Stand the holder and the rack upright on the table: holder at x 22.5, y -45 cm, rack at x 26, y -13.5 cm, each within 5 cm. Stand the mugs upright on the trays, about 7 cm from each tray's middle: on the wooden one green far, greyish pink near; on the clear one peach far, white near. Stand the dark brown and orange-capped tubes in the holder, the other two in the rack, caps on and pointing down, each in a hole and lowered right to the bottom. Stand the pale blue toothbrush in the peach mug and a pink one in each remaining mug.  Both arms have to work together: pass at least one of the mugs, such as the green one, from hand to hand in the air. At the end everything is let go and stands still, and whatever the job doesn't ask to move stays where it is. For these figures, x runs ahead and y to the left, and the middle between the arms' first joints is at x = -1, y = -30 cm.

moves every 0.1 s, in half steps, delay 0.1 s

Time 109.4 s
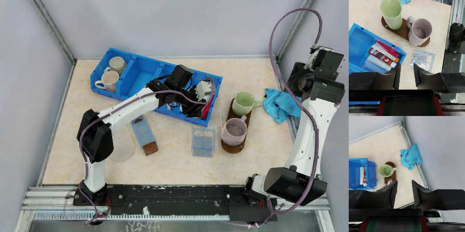C560 R603665370527568568593501462045 L522698369575565508517494402037

L442506527499502496500
L442504529499502496500
L437510523497502497500
L427512529497502497500
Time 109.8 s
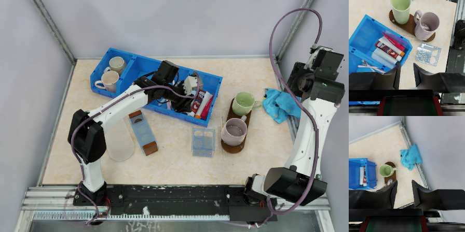C560 R603665370527568568593501462045 L511697375576564512520495402037

L439512524
L436512521497504497495
L435516516494504498495
L424520517492504498500
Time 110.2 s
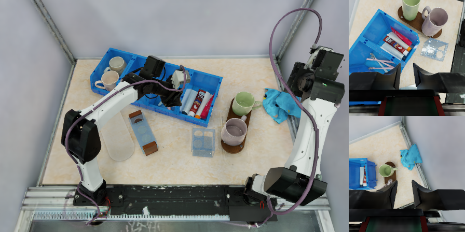C560 R603665370527568568593501462045 L501696382576562517523497403035

L435518514492502500500
L433518514492504500500
L435518510492504500500
L427518514492504498500
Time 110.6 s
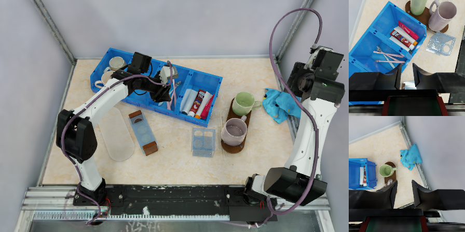C560 R603665370527568568593501462045 L490696387576562520526498404033

L436516512492502498500
L436514512493504496500
L438512511491504495500
L428510518491504495500
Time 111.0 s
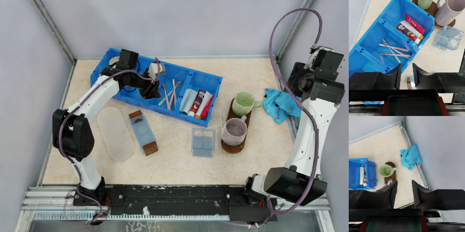C560 R603665370527568568593501462045 L479697393575562523530499405033

L441510516491504495500
L442508521493504494495
L446516522492506493495
L434524526489504495500
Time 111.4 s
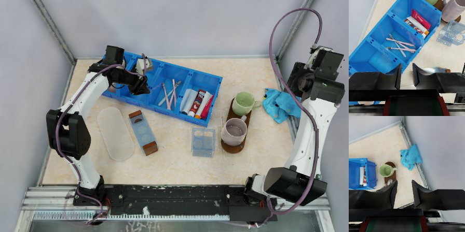C560 R603665370527568568593501462045 L467694397575561527533501405030

L445528525487504494500
L443534523487502494500
L446534522485504494500
L436530527486502492500
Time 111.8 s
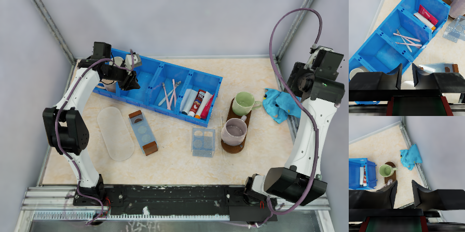C560 R603665370527568568593501462045 L456694403574561530535503407029

L447528524488502492500
L444532521486502492500
L444532519486504492500
L435528529486504490500
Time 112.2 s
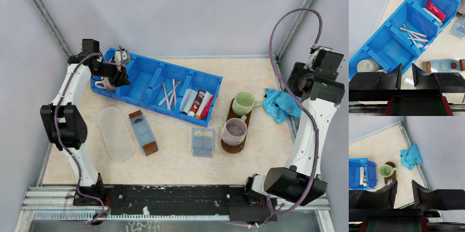C560 R603665370527568568593501462045 L446694408572561533538504408029

L446532522486502490500
L445540517484502489500
L447546516485502487500
L443546523487502488500
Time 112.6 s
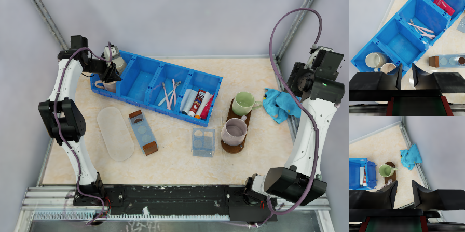C560 R603665370527568568593501462045 L435694414571561535541505409029

L451546519485502487500
L457550512485502487500
L471548508486504485500
L478548504486504485500
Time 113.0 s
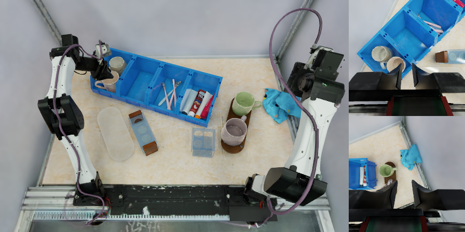C560 R603665370527568568593501462045 L425696419570561537543506410029

L480546505486504485500
L482546503486502485500
L487542500487502486500
L492542498487502486500
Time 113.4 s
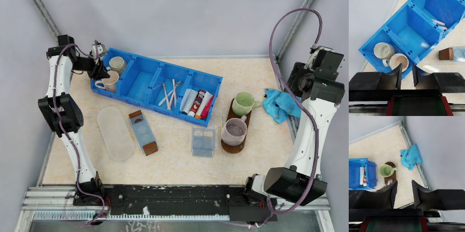C560 R603665370527568568593501462045 L420699421570561538544505410029

L492538498487504486500
L494540500487504486500
L491542502488502484500
L495542496486502485500
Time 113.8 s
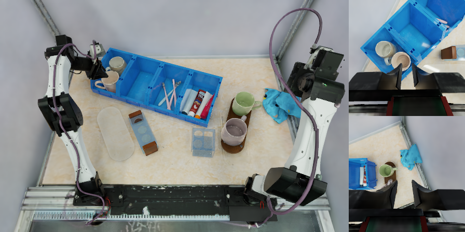C560 R603665370527568568593501462045 L418699423570560538544506410029

L500538494486502485500
L506536493486504485500
L509536492486504485500
L509536490486504485500
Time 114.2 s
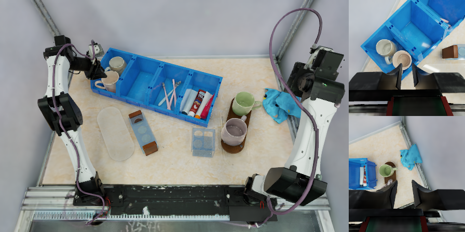C560 R603665370527568568593501462045 L416700423570561539544506411029

L509536490486504485500
L507534492487502486500
L504522493493502490500
L503504497497500495500
